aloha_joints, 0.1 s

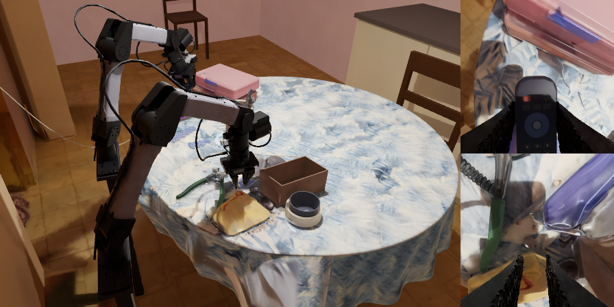R joints 21 122 95 -61 0 -71, 386 -79 51, 4 1 -100, 100 2 4, 28. L joints 40 110 90 -46 2 -14, 356 521 124, 34 23 -91, 78 -61 14, 46. Camera 103 -906 770, 24 79 -57, 96 -29 0
[0.703, 1.922, 1.570, -0.799, 0.043, -0.248, 0.49, 0.374, 2.123, 1.656, -1.058, 0.001, -1.231, 0.30]

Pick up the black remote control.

[0.703, 1.922, 1.570, -0.799, 0.043, -0.248, 0.43, 0.375, 2.128, 1.656, -1.061, 0.000, -1.230, 0.31]
